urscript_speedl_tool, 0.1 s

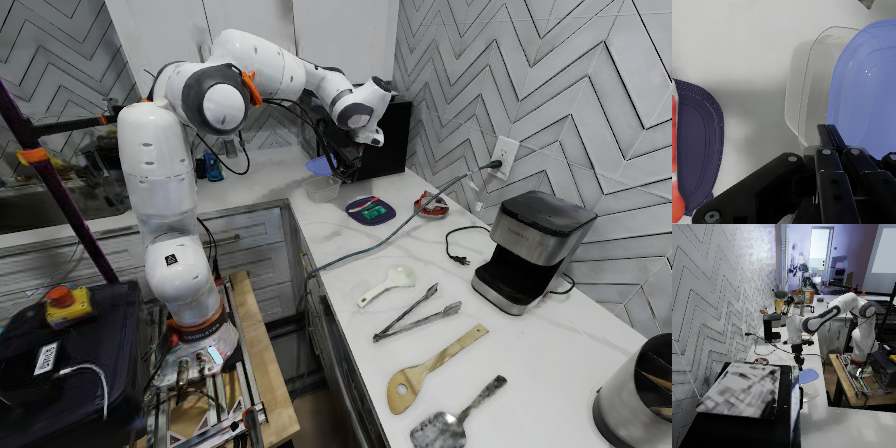R 2 415 949, -36 87 33, -62 -49 61, 3. Camera 573, -1 57 82, 100 2 0

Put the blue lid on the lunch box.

speedl(in_tool([0.001, 0.015, 0.007, -0.04, -0.10, 0.21]), a=5)
rq_move(254)
